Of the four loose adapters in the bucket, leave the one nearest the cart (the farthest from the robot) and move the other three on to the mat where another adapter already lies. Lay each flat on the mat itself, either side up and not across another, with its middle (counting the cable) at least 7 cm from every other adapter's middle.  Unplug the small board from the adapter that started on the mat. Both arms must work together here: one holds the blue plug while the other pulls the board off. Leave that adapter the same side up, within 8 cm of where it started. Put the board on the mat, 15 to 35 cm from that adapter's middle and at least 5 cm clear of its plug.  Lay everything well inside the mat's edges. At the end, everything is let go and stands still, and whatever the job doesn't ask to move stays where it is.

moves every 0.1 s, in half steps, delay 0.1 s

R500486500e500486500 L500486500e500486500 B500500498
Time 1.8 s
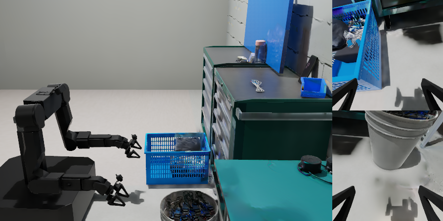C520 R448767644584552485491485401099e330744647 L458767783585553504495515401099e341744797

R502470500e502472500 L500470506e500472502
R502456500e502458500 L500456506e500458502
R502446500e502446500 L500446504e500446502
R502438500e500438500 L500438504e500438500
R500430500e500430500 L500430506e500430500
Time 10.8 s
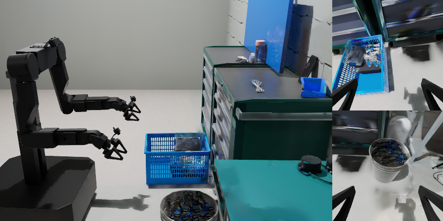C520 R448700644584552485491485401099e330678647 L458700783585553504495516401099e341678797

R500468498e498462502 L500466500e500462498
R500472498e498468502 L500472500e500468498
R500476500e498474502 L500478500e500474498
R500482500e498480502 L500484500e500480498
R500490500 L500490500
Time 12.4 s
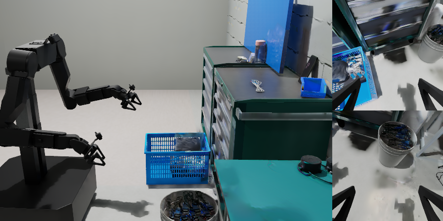C520 R421704633576564505522482404099e308663626 L457676768580553473465505407088e347671803

R373526435490468521500 L510384441495540490492
R375528435490468521500 L510386443497540490494
R375530437492468521500 L510386441497540490491
R371536434490470523500 L508390441495540492495
R368538430490470525500 L508392441495538492492
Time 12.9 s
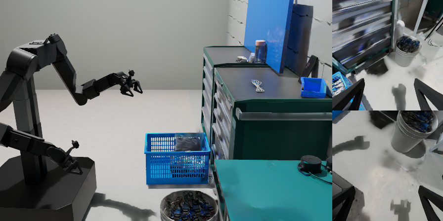C520 R388711619560577523555481418099e292640606 L458647749565544438431500428074e365663807

R368538432490470525500 L510398443498538494495
R368536430490470523500 L510404443496538496492
R367536434492468525500 L512406445496536496495
R363538434490468527500 L512408445496536498492
R363538436490468527500 L512406441496538498495
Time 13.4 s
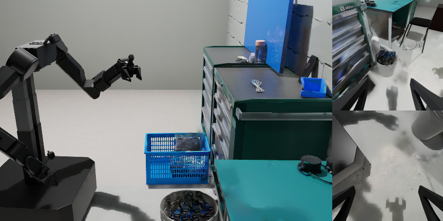C520 R360718604539587531578486440099e290622595 L458621733540538417410499456062e386649806

R359544445492468529500 L513404439494538498492
R359548445492468529500 L511406431492538499495e585404485
R386566453494476523500 L509416431494536500493e577402486
R405584461495484518500 L512428445498532500500
R450580482499496510500 L515446463498522500495
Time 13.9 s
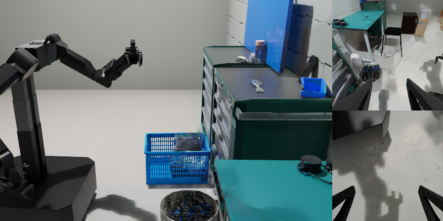C520 R332732593515594532593498463099e294617591 L458598719511531406401501489050e404631802

R477566494 L511464463498516502500
R490536497 L504486478498508504500e516464501
R492514497 L505494492e507474512
R492502499 L502504502
R494500500 L507502513
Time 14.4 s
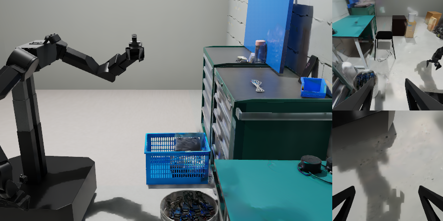C520 R330740592514594531592499461099e297625594 L458593712503530405400500497048e410623798

R494500500 L507500512
R496500500 L507500512
L505498510
L502498504
hold
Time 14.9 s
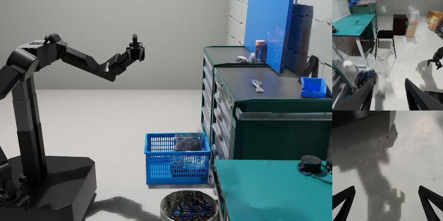C520 R329741592513594532592500462099e298625594 L459593714504531405400500496048e410622800

B505498503
B509496507
B514494510
B517492510
B519491511
B519490512
B519490512
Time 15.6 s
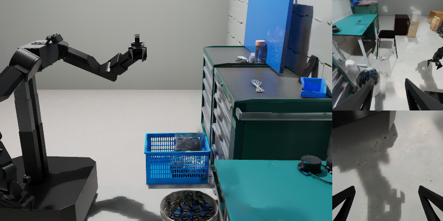C520 R335741591513594532593500463099e303625592 L462593715506531405400500494048e412622800

B519490512
B519491512
B519491512
B519491512
B519491512
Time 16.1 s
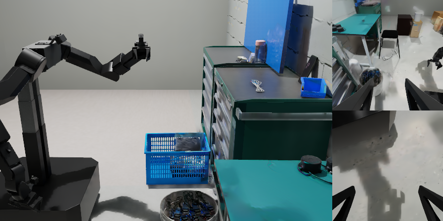C520 R346741589512594533594500466099e314625589 L469593717509531405400500491048e416622800

B519491512
B519490512
B519490511
B519490511
B519491512
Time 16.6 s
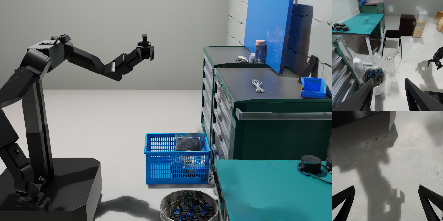C520 R354741587511594533595500469099e322625587 L474593719511531405401500488048e419622801

B519491512
B519491512
B519491512
B519490512
B519490512
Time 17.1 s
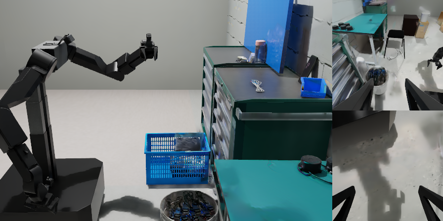C520 R364741586510594533596500472099e332625584 L480593721514531406401500485048e422622801

B519490512
B520490511
B520491512
B520491512
B519491512
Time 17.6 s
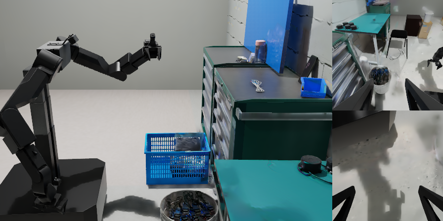C520 R373741585509594533597500474099e342625582 L485593723517531406402500482048e426622802

B519490512
B519490512
B519490512
B519490512
B519491512
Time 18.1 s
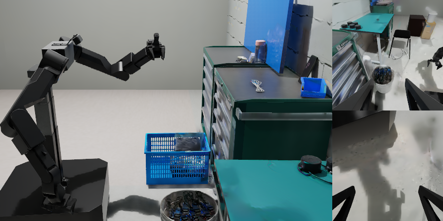C520 R383741584508594534597500477099e352625581 L491593726519531407402500480048e429622803

B519491511
B519491511
B519490512
B519490512
B519490512
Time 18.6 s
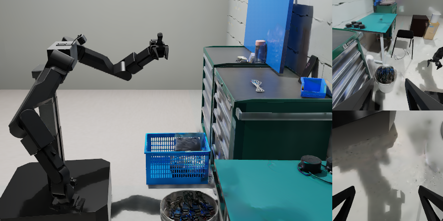C520 R394741584507594534598500480099e362625579 L497593728522531407403500476048e433622803

B519490512
B519490512
B519491512
B519491512
B519491512
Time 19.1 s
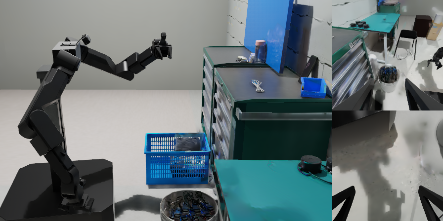C520 R402741584506594534599500483099e371625578 L502593731525531408403500474048e435622804

B519490512
B519490512
B519490511
B519490511
B519490511
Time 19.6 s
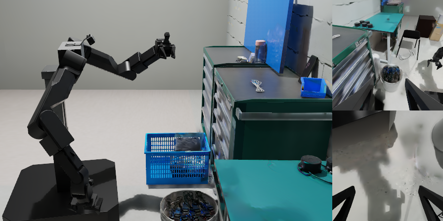C520 R412741584505594534599500486099e381625577 L507593734528531409404500471048e439622805

B519490512
B519490512
B519491512
B519491512
B519491512
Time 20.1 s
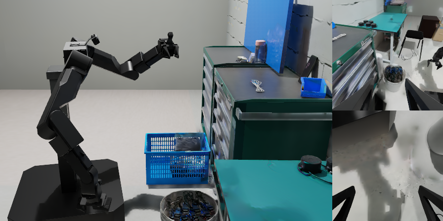C520 R423741584504594534599500489099e392625577 L513593737530531410405500468048e442622806

B519490512
B518490512
B518490512
B518490512
B519490511
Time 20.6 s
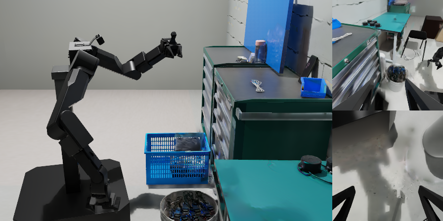C520 R432741585503594535600500492099e401625576 L518593740533531411406500465048e445622807

B519490511
B519490512
B519490512
B519490512
B519490512
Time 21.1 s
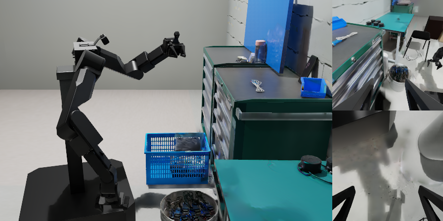C520 R441741585502594535600500495099e411625576 L523593743535531412407500463048e448622808

B519490512
B519490512
B519491512
B519491512
B518491512
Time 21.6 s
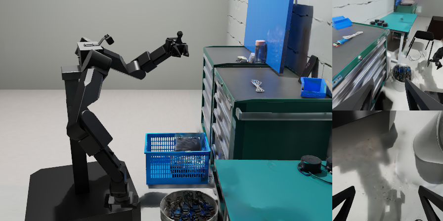C520 R451741587501594535600500498099e421625577 L528593747538531413408500460048e451622810

B518490511
B518490511
B519490512
B519490512
B519490512
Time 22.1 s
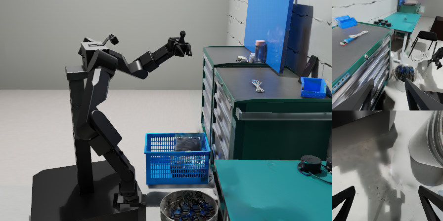C520 R460741588500594535600500500099e431625577 L533593750540531414410500457048e454622811

B519490512
B519490512
B519490512
B519490512
B518490512
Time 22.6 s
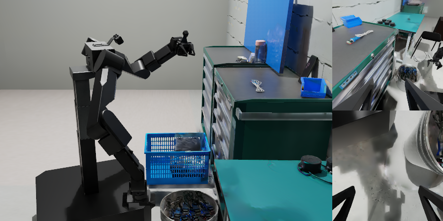C520 R470741590499594535600500503099e441625578 L537593754543531415411500455048e457622812

B518490512
B518490511
B518490511
B519490512
B519490512
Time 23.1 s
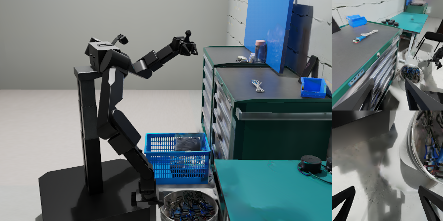C520 R479741592498594535600500506099e450625579 L542593758545531416412500452048e460622814

B519490512
B519490512
B519491512
B519491512
B519491512
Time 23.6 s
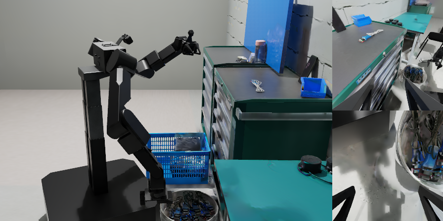C520 R489741594497594534600500509099e460625580 L547593762548531418414500450048e463622815

B519491512
B519491512
B519491511
B519492511
B519492511
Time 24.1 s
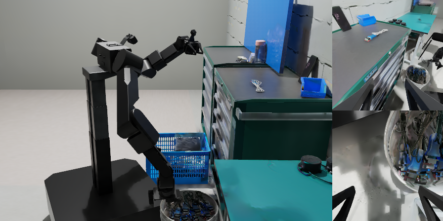C520 R498741596496594534599500512099e470625582 L551593766550531419415500447048e466622817

B519492512
B520492512
B520492512
B520492512
B520492512
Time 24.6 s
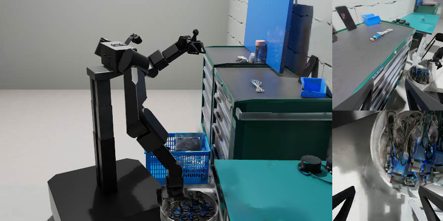C520 R508741599495594534599500515099e481625584 L556593770553531421417500444048e469622819

B519492512
B519492512
B519492512
B519492512
B520491512
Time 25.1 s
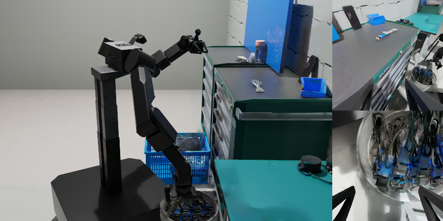C520 R517741602494594534598500518099e489625586 L559593774555531422418500442048e472622820

B520491512
B520491511
B520492511
B520492512
B519492512
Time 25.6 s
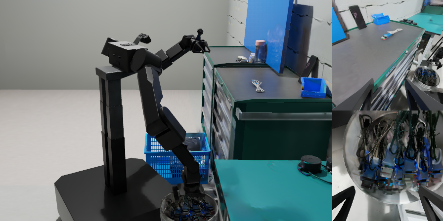C520 R526741605493594534598500521099e499625588 L564593779557531424420500440048e475622822

B519492512
B515494509
B510496505
B506498502
hold
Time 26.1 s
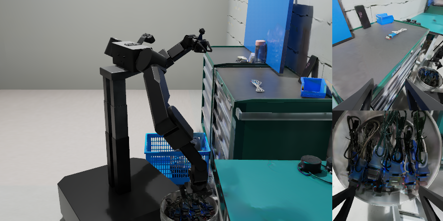C520 R533741608492594534597500523099e507625591 L567593783559531425422500438048e477622824

hold
hold
hold
R484506511500506500487
R468512522500514500487
R436524547504524500464
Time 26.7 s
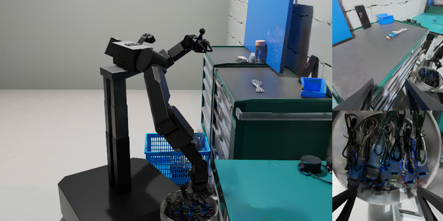C520 R534741608493594532598500521090e505626591 L567593783559531425422500438048e477622824

R409536564506532501472
R408542566505532503460
R426542555503530502477
R460542539506518499488
R474546524503508499500
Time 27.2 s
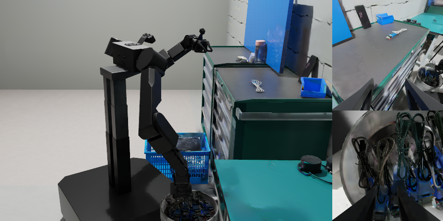C520 R517750620501594534600500497031e491634592 L567593783559531425422500438048e477622824

R485550502
R494550506
R493532503
R488516500
R490506501501500503467
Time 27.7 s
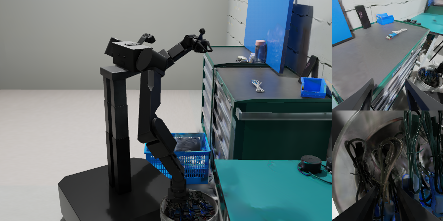C520 R515759621502594534600499495032e490641597 L567593783559531425422500438048e477622824

R492504505502500501467
R493504503500500500481
R495504504499500502487
R492502505501500503487
R495502504502500501487
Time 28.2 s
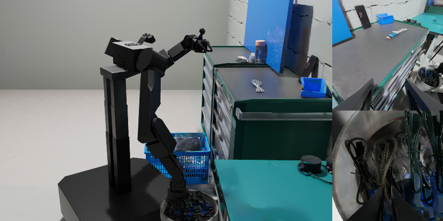C520 R515759621502594535600499495013e490641597 L567593783559531425422500438048e477622824

R496502502
R496502502
R496500502
R496500502
R496500502
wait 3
R499476502
R499452502
